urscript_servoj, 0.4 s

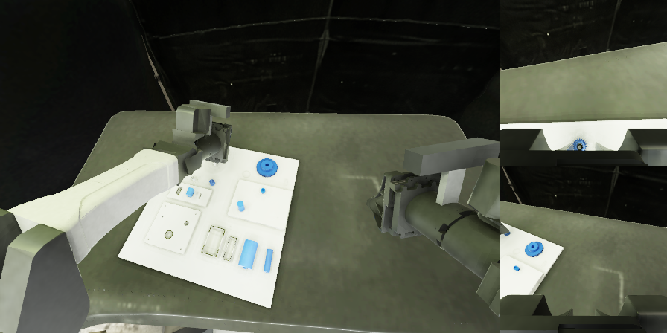R joints -3 67 53 -24 -10 -8, 332 -248 160, 78 12 -62, 16 -99 1, 30. L joints -17 127 92 -6 0 0, 547 85 39, 73 -23 -65, -30 -96 0, 30. Camera 189 -28 543, 51 5 -86, 1 -100 -5
servoj([-0.0595, 1.1778, 0.9165, -0.4202, -0.1682, -0.1436]) # right
rq_move(150) # right
servoj([-0.2931, 2.2104, 1.6115, -0.1046, 0.0084, 0.0032]) # left
rq_move(150) # left

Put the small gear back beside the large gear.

rq_move(152) # right
servoj([-0.2813, 2.2205, 1.6103, -0.0968, 0.0058, 0.0056]) # left
rq_move(149) # left
